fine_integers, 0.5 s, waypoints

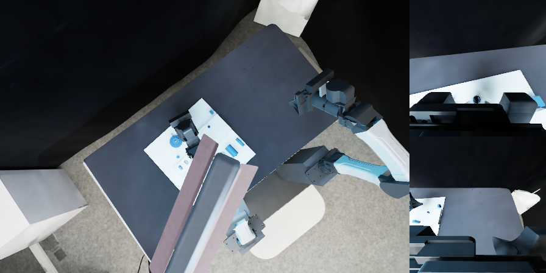R 332 -255 231, 74 -2 -67, -2 -100 0, 74. L 549 163 32, 69 -10 -72, -15 -99 0, 36. Camera 355 200 1075, 10 -8 -99, -62 -78 0
33217,-25549,23129,28630,-334,12629,7400,54856,16323,3213,28505,-2177,11604,3591

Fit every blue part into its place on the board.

33219,-25543,23119,28634,-338,12627,7400,55463,16707,2916,28440,-2039,11812,3552
